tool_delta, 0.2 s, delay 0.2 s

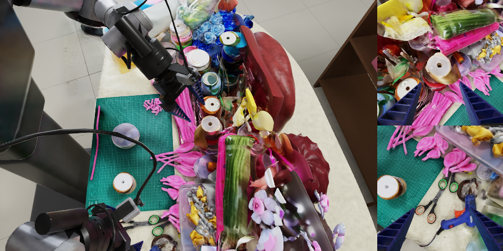R -173 763 60, 32 91 26, 64 0 -77, 100. L 10 665 369, 62 64 -45, -59 0 -81, 68. Camera 886, -2 90 44, 100 2 0

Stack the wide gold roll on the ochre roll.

R500500500500500500501 L501498532500500500499
